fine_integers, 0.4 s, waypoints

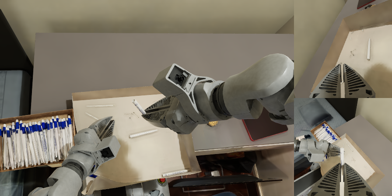R 544 -94 297, 21 37 -91, 81 -59 -6, 8. L 594 -4 92, 66 -43 -62, -75 -39 -53, 8. Camera 372 27 881, 34 -19 -92, -14 -98 15
54376,-9411,29741,-25494,-12722,-5251,820,59403,-438,9198,-21883,16892,-13363,757

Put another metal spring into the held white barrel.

56940,-6707,31252,-25552,-11421,-6257,469,58369,-6377,4958,-24955,14348,-12897,709
